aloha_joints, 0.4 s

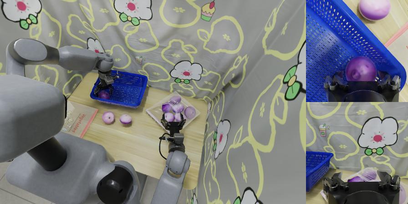R joints -97 63 71 135 38 -35 -27, 419 -309 176, 92 29 -26, 31 -95 0, 88. L joints 118 77 -60 -83 -44 -4 68, 470 185 48, -20 20 -96, -74 61 28, 87. Camera -10 -332 942, 51 16 -85, 31 -95 0
[2.060, 1.341, -1.043, -1.443, -0.777, -0.078, 1.186, 0.99, -1.695, 1.097, 1.247, 2.365, 0.659, -0.612, -0.464, 1.00]

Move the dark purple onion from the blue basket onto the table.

[2.077, 1.327, -1.060, -1.444, -0.753, -0.065, 1.189, 0.50, -1.695, 1.097, 1.247, 2.365, 0.659, -0.612, -0.464, 1.00]
